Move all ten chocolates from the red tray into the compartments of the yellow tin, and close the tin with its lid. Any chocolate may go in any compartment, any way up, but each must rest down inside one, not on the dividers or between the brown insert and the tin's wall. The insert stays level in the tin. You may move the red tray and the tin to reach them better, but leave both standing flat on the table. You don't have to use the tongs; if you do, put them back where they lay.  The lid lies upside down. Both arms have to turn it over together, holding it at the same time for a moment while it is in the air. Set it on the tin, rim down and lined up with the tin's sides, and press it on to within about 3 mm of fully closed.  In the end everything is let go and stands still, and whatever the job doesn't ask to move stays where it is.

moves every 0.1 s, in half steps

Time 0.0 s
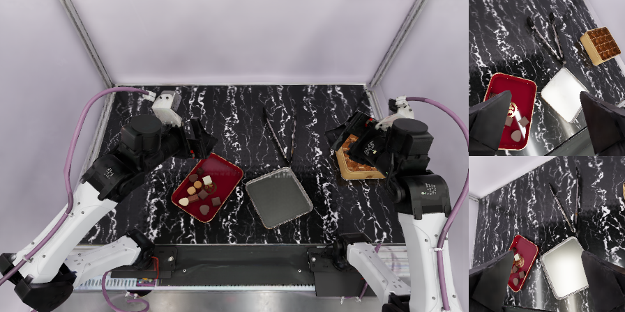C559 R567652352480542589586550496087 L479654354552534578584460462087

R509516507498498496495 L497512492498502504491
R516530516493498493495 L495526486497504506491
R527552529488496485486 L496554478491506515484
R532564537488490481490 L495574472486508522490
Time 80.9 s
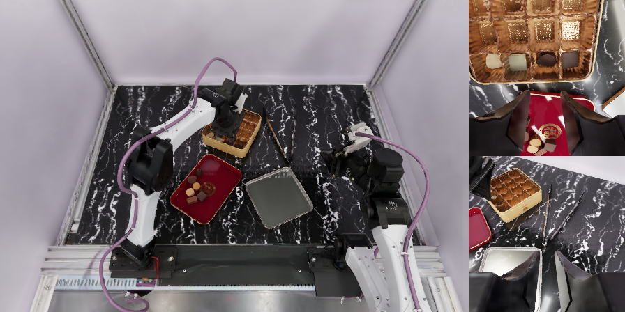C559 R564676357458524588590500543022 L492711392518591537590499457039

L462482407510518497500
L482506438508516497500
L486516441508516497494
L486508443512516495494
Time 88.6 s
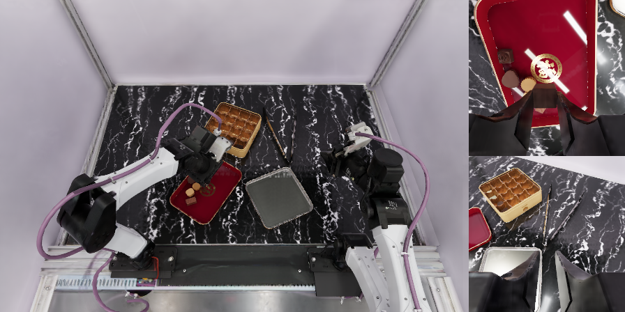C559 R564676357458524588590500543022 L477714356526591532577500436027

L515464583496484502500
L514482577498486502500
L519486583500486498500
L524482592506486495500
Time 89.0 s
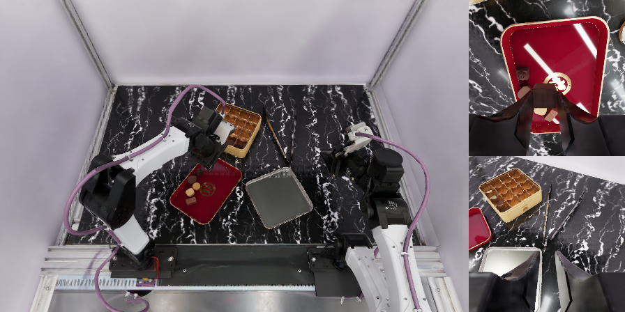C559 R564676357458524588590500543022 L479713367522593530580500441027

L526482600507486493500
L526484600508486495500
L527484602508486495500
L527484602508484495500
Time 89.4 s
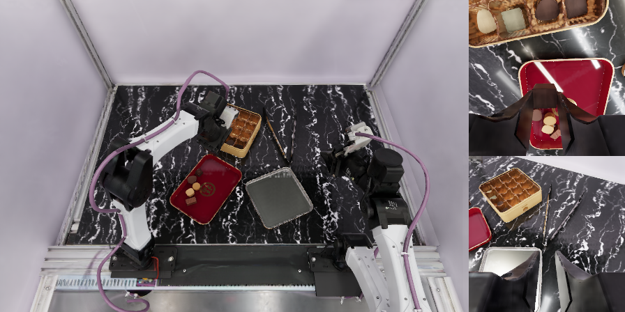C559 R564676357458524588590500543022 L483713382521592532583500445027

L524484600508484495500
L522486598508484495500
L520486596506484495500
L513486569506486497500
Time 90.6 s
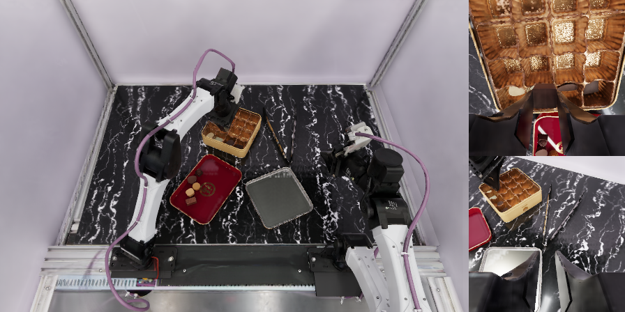C559 R564676357458524588590500543022 L490716408519592535589499454027

L501490532506492497500
L501492532506492497500
L501492534508492497500
L501492530508492497500
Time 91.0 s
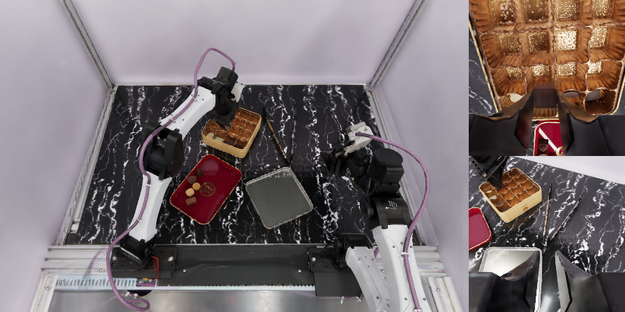C559 R564676357458524588590500543022 L491718410519592535589499455027

L502488524508492497500
L500484522508492497500
L500482520508494499500
L500480520508494499500
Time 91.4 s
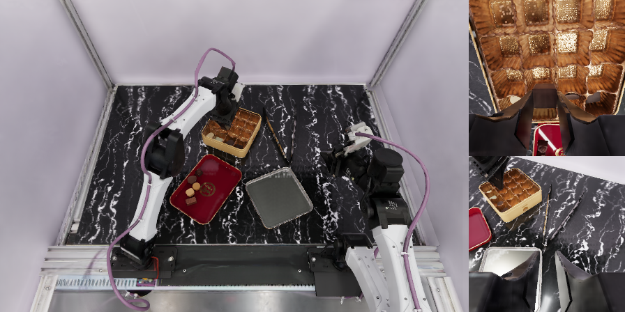C559 R564676357458524588590500543022 L491718411518592535590499456028

L500482520508494499500
L500484516508494497500
L499486514506496497500
L499490512506496497500
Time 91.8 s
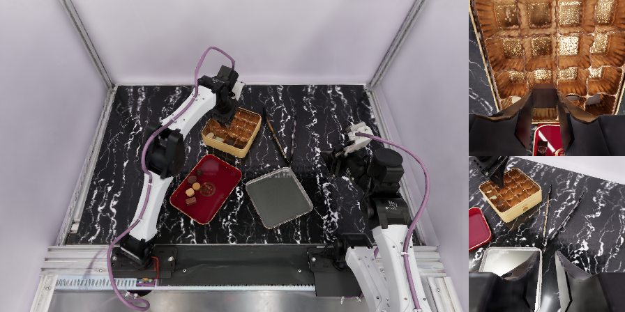C559 R564676357458524588590500543022 L491717412518592536590499457028

L501490510
L501492508
L505492506
L502494504
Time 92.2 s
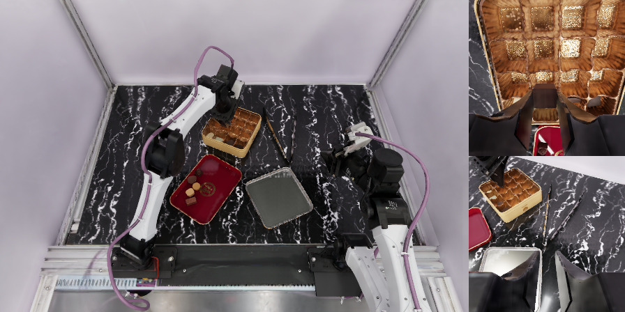C559 R564676357458524588590500543022 L491717413518591538591499459028

L502494502
L502494500
L500496498
L500496496
L500496496
L500498496
L500498496
L500498496
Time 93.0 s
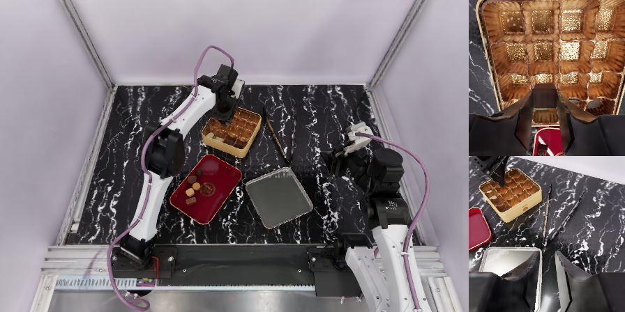C559 R564676357458524588590500543022 L491717414518590538591499459028

L500498496
L500496498
L500494498
L500494500
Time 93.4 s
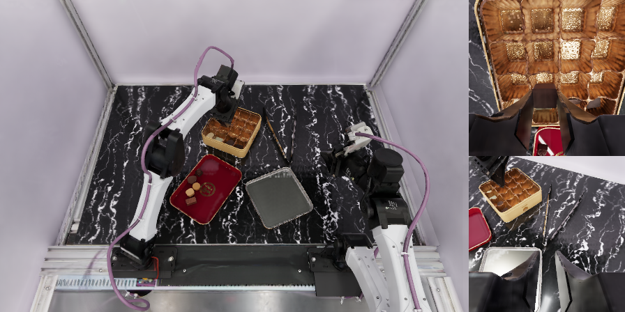C559 R564676357458524588590500543022 L491717414518591538591499459028

L500494498
hold
hold
hold
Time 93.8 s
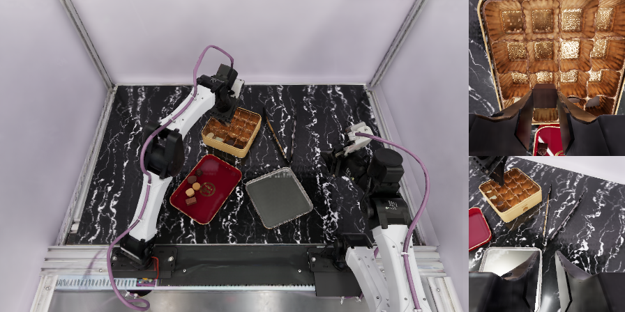C559 R564676357458524588590500543022 L491716414518590539591499459028

L500504500
hold
L496520496494500503500
L491536493490500505500
L491548491488500505500
L489560489487500507500
L491554493487500507500
L496542498490500505500
L498538500492500505500
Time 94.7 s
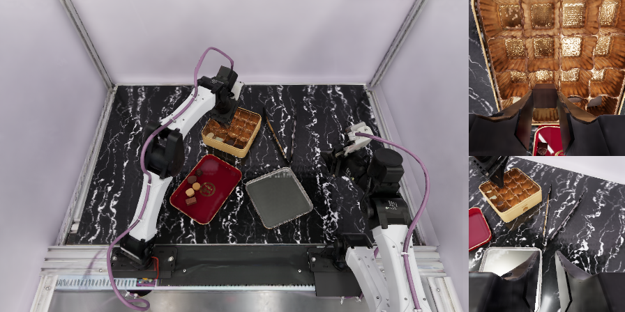C559 R564676357458524588590500543022 L490718413517591537591499459028

L498536500492500505500
L498534502492500503500
L498534502492500503500
L498534502492500505514
L498534502492500505505
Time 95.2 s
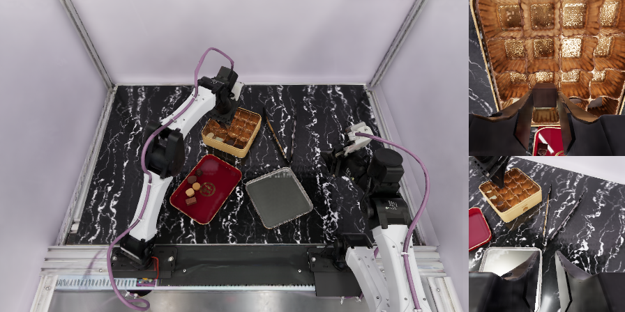C559 R564676357458524588590500543022 L491719413517592536591499459033

L496530500494500503500
L496518498496500502495
hold
hold
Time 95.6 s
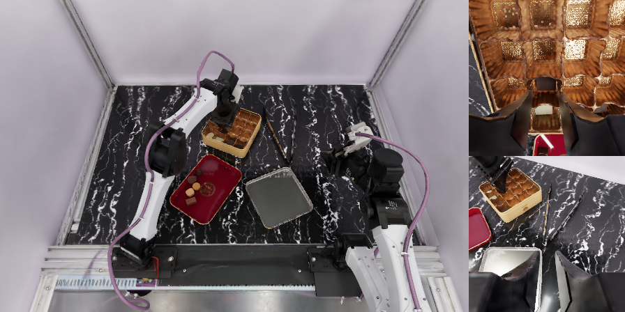C559 R564676357458524588590500543022 L490723413516593534591500459033

hold
L500480500
L500464500
L492422485506504497500
L485392467510506495500
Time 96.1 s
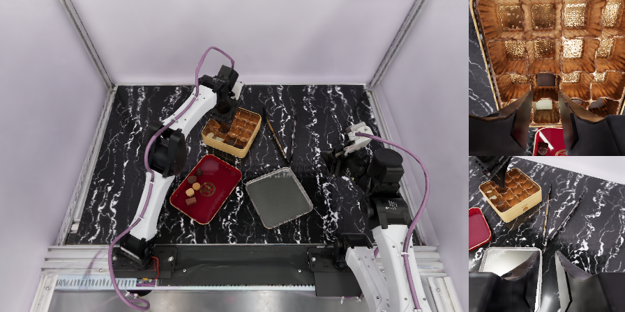C559 R564676357458524588590500543022 L490718413516592535591500459033

L469416437510508497500
L461428418512512495500
L464452421516512494500
L473476436517514492494
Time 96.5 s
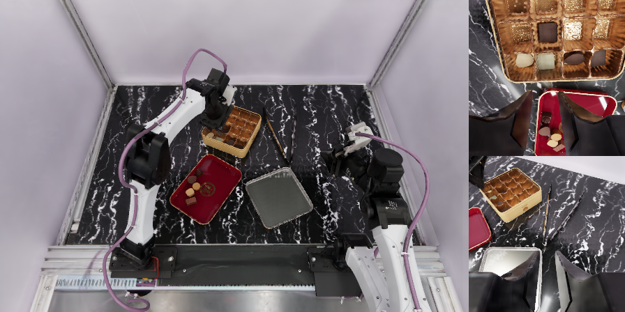C559 R564676357458524588590500543022 L482710399516593534590501456032

L478498446519514490494
L480508444515514490494
L480510442515516490500
L483504448519516488500
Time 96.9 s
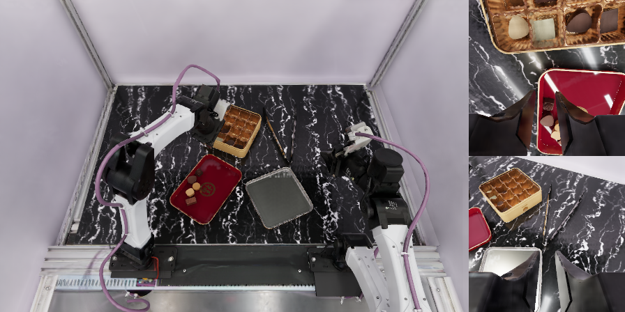C559 R564676357458524588590500543022 L476714387517592535588502452026

L483506448519516488500
L485514449517516490505
L490518461517514490505
L495522468515514490500
